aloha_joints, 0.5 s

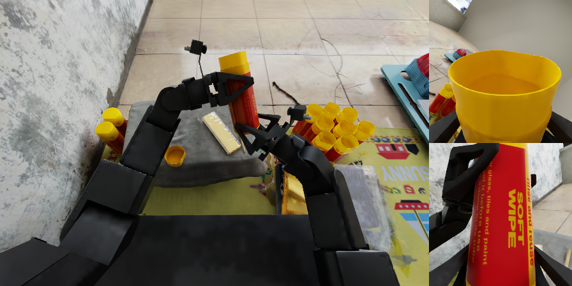R joints 3 4 0 -97 -37 46 24, 498 -56 391, 63 77 6, 74 -58 -34, 65. L joints 22 -5 -21 80 78 -36 -49, 558 -48 466, 20 -97 13, -77 -7 64, 64. Torso joints 320. Base. Camera 219 23 775, 49 0 -87, -1 -100 0
[0.390, -0.092, -0.372, 1.389, 1.367, -0.634, -0.850, 0.64, 0.056, 0.064, -0.004, -1.686, -0.646, 0.797, 0.416, 0.65, 0.320, 0.000, 0.000, 0.000]

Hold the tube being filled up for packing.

[0.393, -0.090, -0.373, 1.383, 1.366, -0.642, -0.851, 0.40, 0.056, 0.064, -0.004, -1.686, -0.645, 0.795, 0.415, 0.86, 0.320, 0.000, 0.000, 0.000]
